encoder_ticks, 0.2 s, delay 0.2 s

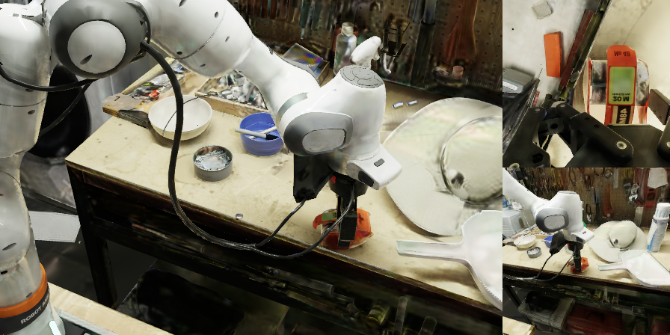R joints -39 20 -8 -117 5 139 17, 410 -433 22, 0 1 -100, 92 39 0, 85. Camera -487 -676 939, 69 34 -64, 44 -90 0
1603,2278,1961,716,2101,3626,2239,85

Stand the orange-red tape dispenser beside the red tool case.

1603,2268,1961,707,2100,3629,2240,84
